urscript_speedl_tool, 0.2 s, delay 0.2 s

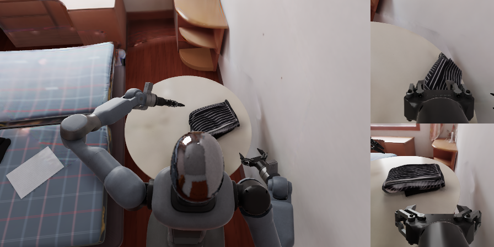R 367 1141 443, -21 57 80, 97 0 26, 103. L -7 1110 717, 80 56 21, 57 -64 -52, 55. Camera 1622, 2 88 47, 100 -2 0

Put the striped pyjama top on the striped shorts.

speedl(in_tool([0.000, 0.000, 0.000, 0.00, 0.00, 0.00]), a=5) # right
rq_move(0) # right
speedl(in_tool([-0.003, -0.001, -0.001, 0.00, 0.00, 0.00]), a=5) # left
rq_move(119) # left
